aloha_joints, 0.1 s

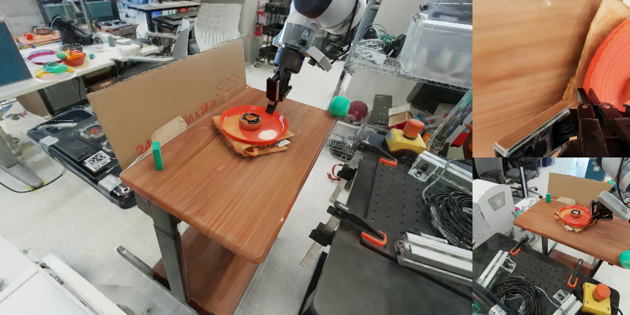R joints -40 45 28 -105 5 139 -22, 616 -73 46, 0 41 -91, 1 91 41, 3. Camera 374 491 366, 40 -65 -65, -82 -57 7
[-0.691, 0.785, 0.487, -1.827, 0.092, 2.427, -0.376, 0.04]

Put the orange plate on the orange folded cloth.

[-0.695, 0.787, 0.489, -1.826, 0.093, 2.424, -0.382, 0.03]
